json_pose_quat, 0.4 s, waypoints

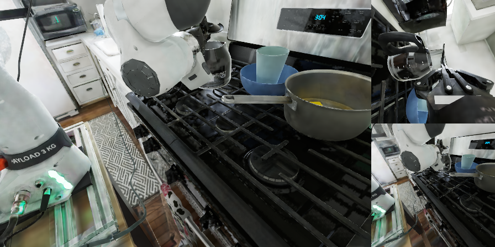R 509 4 221, 83 56 -6, 16 -13 98, 4. Camera 152 -463 356, 36 70 -61, 83 -54 -13
{"arm": {"position": [0.509, 0.004, 0.221], "rotation": [0.258, 0.403, 0.605, 0.636], "gripper": 0.004}}

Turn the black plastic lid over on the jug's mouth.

{"arm": {"position": [0.507, 0.002, 0.228], "rotation": [-0.052, 0.630, 0.353, 0.690], "gripper": 0.000}}
